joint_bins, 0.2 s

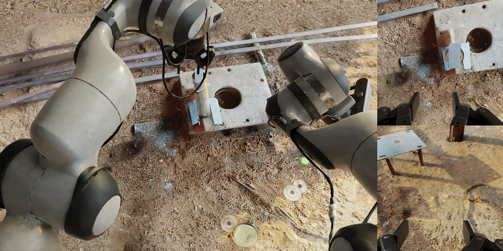R joints 18 -12 -23 -132 -46 93 126, 362 -506 341, -38 -65 -66, -89 45 6, 81. L joints -24 23 -9 -73 6 96 -29, 595 -50 398, 5 3 -100, -6 -100 -3, 53. Camera -1 -16 1128, 49 -3 -87, -6 -100 0

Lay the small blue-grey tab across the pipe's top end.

128 128 128 128 128 128 128 231 128 127 128 126 127 129 128 153
